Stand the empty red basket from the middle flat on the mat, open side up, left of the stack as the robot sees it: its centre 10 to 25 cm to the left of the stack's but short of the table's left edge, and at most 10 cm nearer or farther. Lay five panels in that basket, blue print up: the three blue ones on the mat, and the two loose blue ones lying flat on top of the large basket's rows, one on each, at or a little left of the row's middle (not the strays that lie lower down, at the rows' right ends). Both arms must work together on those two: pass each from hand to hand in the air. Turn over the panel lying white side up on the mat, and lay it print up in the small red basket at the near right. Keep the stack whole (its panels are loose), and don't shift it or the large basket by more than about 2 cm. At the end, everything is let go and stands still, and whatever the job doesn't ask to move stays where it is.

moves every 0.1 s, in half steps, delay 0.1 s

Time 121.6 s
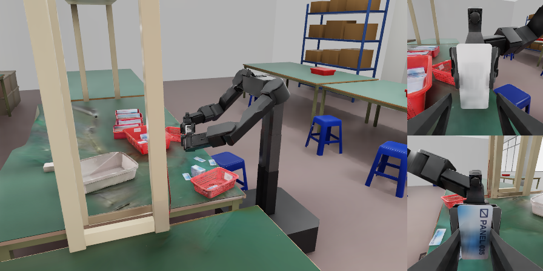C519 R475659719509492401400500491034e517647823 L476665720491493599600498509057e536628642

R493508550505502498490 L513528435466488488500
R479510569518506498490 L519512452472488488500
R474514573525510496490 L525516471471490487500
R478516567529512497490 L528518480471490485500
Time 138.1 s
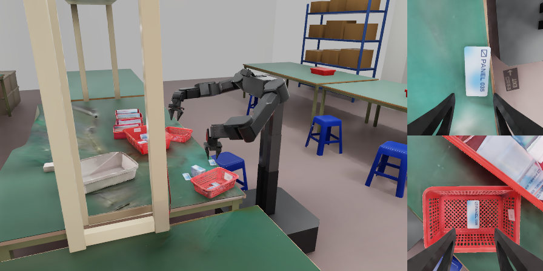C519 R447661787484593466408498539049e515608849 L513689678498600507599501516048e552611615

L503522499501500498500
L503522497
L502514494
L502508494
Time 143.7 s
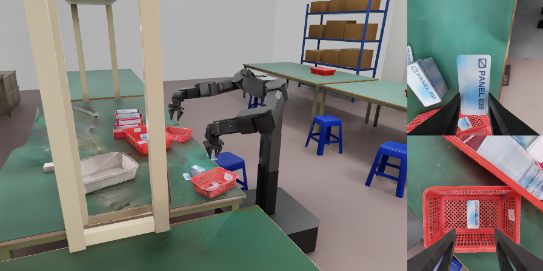C519 R447661787484593466408498539049e515608849 L513673647499600509593498537034e571595601

L489494407497484503490
L489492407497484503490
L488492409497486503490
L489492407496484505490e526500492
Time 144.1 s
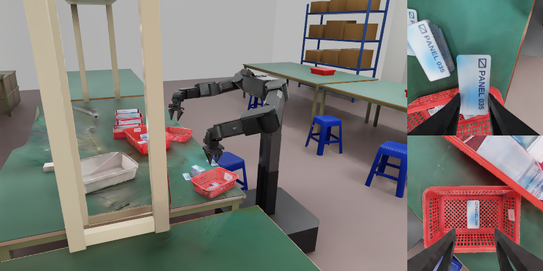C519 R447661787484593466408498539049e515608849 L513675630499600509589497545034e575593599

L489490407496484505490e524502492
L492494410499484504490
L498502410497484501490
L498504410497484501490
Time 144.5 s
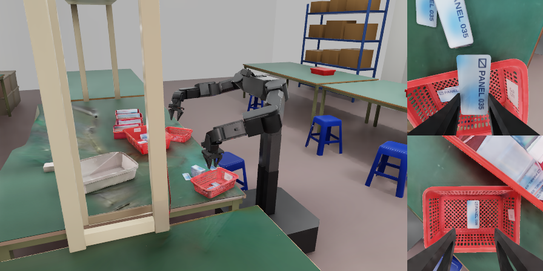C519 R447661787484593466408498539049e515608849 L511674617497600508587499550034e578593599

L496504409497484501490
L496516416497482501490
L494528423499482502490
L494546457499486502490
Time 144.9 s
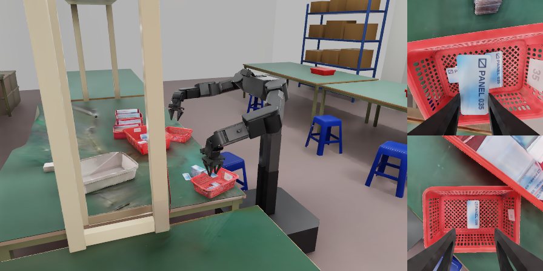C519 R447661787484593466408498539049e515608849 L511676601496600506582500557034e578593599

L493548478499488502490
L496542492502492501490
L494520494
L493514495
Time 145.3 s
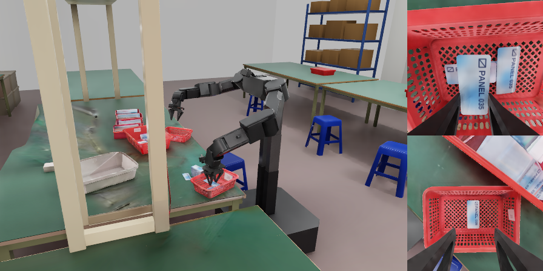C519 R447661787484593466408498539049e515608849 L511686596496600507578499563034e574598600

L492514497499496504490
L494520500e501522503
L495518502499498502490
L492512504
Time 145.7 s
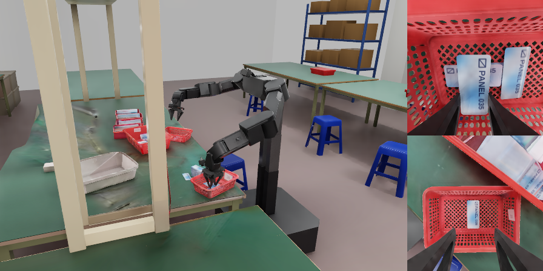C519 R447661787484593466408498539049e515608849 L511690595495600506576500565034e574601601

L494510500499496502490
L492510497
L493512502
L493506502
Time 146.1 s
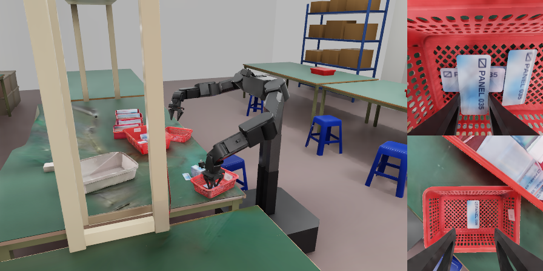C519 R447661787484593466408498539049e515608849 L511693595495600506575500566034e573603601

L494500500
L494498498
L494498498
L496498499
